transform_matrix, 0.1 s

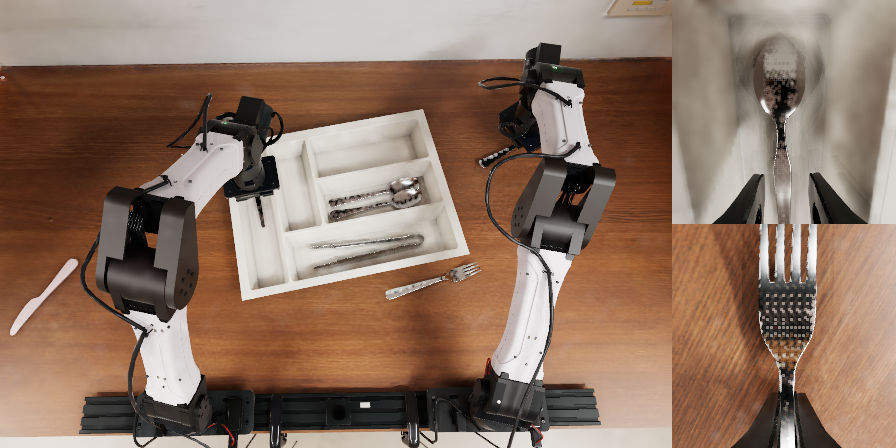R 526 -394 27, 11 -22 -97, -88 -47 0, 8. L 414 163 42, 13 4 -99, 19 -98 -1, 24. Camera 23 4 882, 35 0 -94, -1 -100 0
right matrix: 0.457 -0.882 0.114 0.526 -0.854 -0.471 -0.222 -0.394 0.249 0.004 -0.968 0.027; gripper: 0.008
left matrix: 0.974 0.187 0.130 0.414 0.184 -0.982 0.037 0.163 0.134 -0.012 -0.991 0.042; gripper: 0.024

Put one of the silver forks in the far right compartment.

right matrix: 0.408 -0.897 0.172 0.533 -0.870 -0.439 -0.226 -0.385 0.278 -0.058 -0.959 0.078; gripper: 0.000
left matrix: 0.972 0.083 0.218 0.416 0.084 -0.996 0.006 0.189 0.218 0.013 -0.976 0.117
